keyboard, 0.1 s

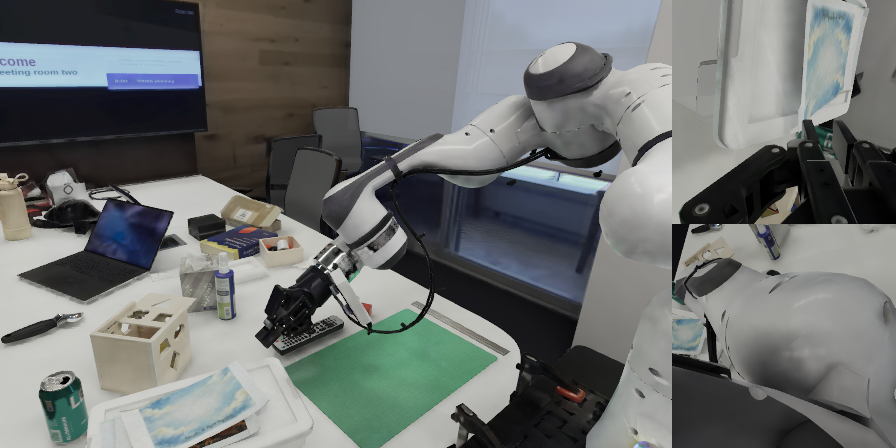R -122 480 681, -66 55 -51, -43 -83 -34, 18. Camera 662, 1 34 94, 100 -2 0

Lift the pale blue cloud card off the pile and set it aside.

> a2 f2 s1
